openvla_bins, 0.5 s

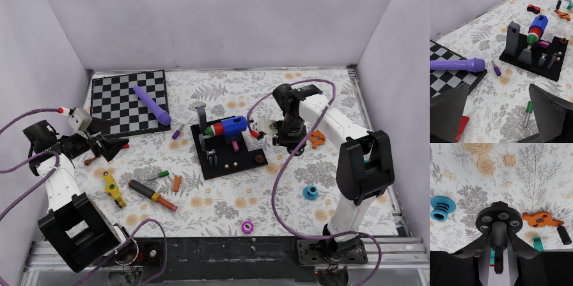R 263 9 979, 1 50 87, 4 -87 50, 18. L -286 -34 875, 75 -53 40, 66 63 -41, 80. Camera 963, -2 -51 -86

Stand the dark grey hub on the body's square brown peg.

58 128 135 129 120 115 8 128 128 128 128 128 128 220
